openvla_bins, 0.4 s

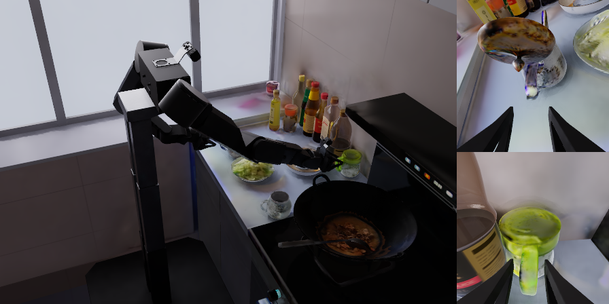R 467 37 2016, 93 6 36, 27 54 -79, 34. L -71 -50 2122, 80 18 58, 23 80 -55, 40. Base. Camera 1246, 0 -83 -56

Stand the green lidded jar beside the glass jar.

128 128 128 128 128 128 0 128 128 128 128 128 128 103 128 128 128
